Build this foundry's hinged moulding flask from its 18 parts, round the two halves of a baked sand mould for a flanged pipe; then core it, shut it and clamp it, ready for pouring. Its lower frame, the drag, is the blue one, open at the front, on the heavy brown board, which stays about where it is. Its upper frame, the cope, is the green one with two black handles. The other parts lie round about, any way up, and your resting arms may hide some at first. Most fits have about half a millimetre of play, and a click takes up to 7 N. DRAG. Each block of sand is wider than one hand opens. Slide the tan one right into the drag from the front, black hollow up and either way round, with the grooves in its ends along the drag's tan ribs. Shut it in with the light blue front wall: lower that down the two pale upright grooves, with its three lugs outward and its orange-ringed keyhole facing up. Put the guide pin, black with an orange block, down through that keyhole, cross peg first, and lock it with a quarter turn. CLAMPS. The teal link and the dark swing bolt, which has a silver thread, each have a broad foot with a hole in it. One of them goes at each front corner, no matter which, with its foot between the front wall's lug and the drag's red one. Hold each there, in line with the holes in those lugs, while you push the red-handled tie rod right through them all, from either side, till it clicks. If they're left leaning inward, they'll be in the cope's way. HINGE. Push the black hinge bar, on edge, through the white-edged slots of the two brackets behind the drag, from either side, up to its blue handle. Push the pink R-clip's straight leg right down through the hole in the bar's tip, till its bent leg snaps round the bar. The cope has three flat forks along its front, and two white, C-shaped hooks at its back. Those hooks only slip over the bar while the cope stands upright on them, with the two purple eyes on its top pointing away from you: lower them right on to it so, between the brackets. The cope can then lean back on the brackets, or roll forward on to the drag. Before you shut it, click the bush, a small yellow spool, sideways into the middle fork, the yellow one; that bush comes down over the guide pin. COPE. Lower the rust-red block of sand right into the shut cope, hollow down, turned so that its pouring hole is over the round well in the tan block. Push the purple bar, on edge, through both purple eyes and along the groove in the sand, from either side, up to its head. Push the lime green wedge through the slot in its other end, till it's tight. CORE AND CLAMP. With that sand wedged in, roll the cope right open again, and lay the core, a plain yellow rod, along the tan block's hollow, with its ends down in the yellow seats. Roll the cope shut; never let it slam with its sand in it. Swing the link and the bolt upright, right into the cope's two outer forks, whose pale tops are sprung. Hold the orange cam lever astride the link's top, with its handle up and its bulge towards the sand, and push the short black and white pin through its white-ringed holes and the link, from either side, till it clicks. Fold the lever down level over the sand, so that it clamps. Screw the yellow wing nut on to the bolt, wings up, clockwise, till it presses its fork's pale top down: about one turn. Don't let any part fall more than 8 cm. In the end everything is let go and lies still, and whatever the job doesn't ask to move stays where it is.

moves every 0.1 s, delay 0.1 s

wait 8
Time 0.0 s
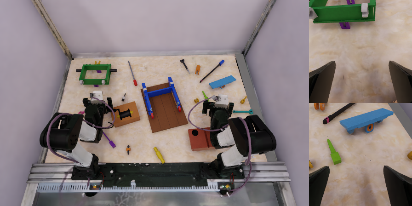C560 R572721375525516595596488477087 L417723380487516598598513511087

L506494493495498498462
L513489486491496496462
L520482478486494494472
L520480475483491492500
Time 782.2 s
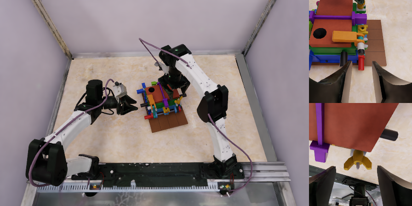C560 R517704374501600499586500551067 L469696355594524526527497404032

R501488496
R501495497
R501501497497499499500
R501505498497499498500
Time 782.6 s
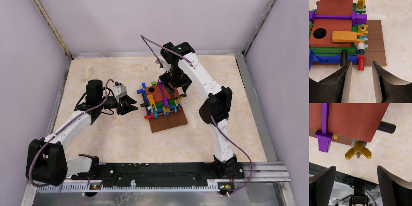C560 R517699373498600502586500551067 L469696355594524526527497404032

R501505498497499498500
R501504498497499498500
R502504499497500498500
R502504499497500498500
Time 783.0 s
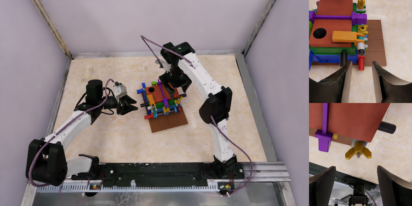C560 R517699373498600502586500551067 L469696355594524526527497404032

R501504499497500498500
R501504498497500498500
R501504498497500498500
R501504499497500498500
R501504499497500498500
R501504498497500498500
R501503498497500498500
R501501498
R502500498
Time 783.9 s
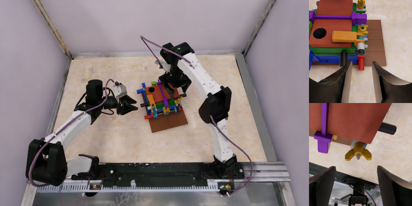C560 R517700373499600501586500552067 L469696355594524526527497404032

R502500498
R502500498
R501500498
R502500498
R501499499
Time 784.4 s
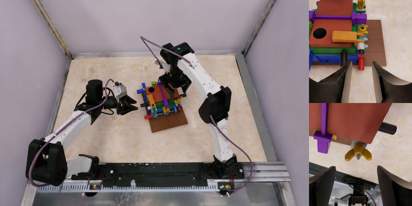C560 R517700373499600501586500552067 L469696355594524526527497404032

done
